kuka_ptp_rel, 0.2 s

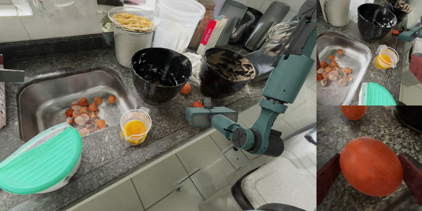R joints 36 68 99 137 12 -88 -16, 543 -408 40, 72 -33 -61, -34 -94 11, 54. L joints -97 64 71 -126 -61 -27 -79, 582 98 296, 30 -82 -49, -86 -45 23, 86. Base. Head -26 54. Camera 301 -23 493, 51 -38 -77, -41 -90 18

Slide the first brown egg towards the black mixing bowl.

R: PTP_REL {A1 -1.57, A2 2.82, A3 3.57, A4 -2.28, A5 3.89, A6 0.11, A7 -0.31}
R: GRIP(49.9)
SET_base({forward 0.0, left 0.0, turn_left 0.04})
